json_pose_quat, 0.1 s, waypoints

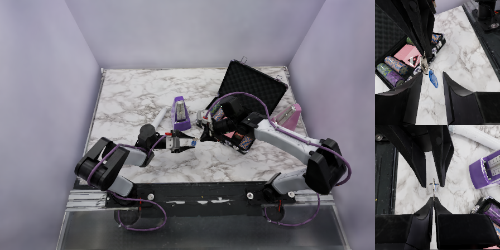R 208 -9 161, -2 84 -54, 100 2 -1, 2. L 200 31 139, 0 -100 -2, -95 0 -32, 34. Camera -171 60 941, 50 -1 -87, -2 -100 0
{"right": {"position": [0.208, -0.009, 0.161], "rotation": [0.345, -0.616, -0.625, -0.332], "gripper": 0.002}, "left": {"position": [0.200, 0.031, 0.139], "rotation": [0.408, 0.418, -0.580, 0.568], "gripper": 0.034}}

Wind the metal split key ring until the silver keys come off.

{"right": {"rotation": [0.343, -0.619, -0.623, -0.333], "gripper": 0.000}, "left": {"position": [0.205, 0.031, 0.147], "rotation": [0.322, 0.333, -0.625, 0.628], "gripper": 0.035}}
